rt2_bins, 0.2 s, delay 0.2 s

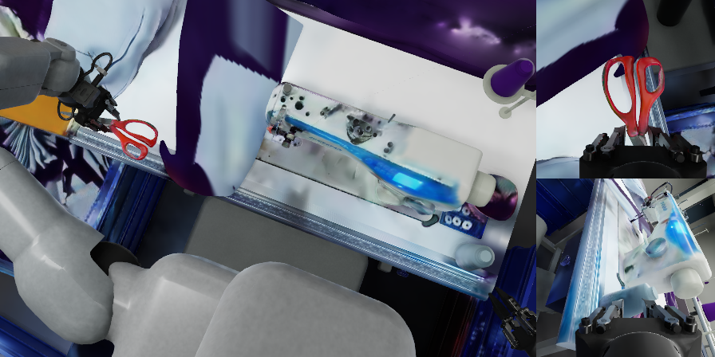R 239 -466 100, 58 74 -35, 53 -2 85, 28. L 284 464 83, -6 -20 -98, -98 21 1, 33. Camera 110 12 1340, 15 6 -99, 37 -93 0

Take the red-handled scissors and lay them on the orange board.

0 157 129 115 114 114 121 178 125 167 125 129 129 130 255
